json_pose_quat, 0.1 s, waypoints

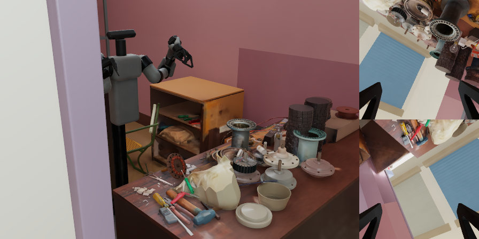R 277 -270 484, 79 0 -61, 33 84 43, 89. L 281 255 486, 79 -2 -61, -31 84 -44, 89. Camera 1700 -1135 871, -69 64 -34, 68 73 0
{"right": {"position": [0.277, -0.270, 0.484], "rotation": [0.423, 0.255, 0.861, 0.124], "gripper": 0.089}, "left": {"position": [0.281, 0.255, 0.486], "rotation": [0.418, -0.246, 0.864, -0.133], "gripper": 0.089}}

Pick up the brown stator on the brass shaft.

{"right": {"position": [0.283, -0.276, 0.482]}}
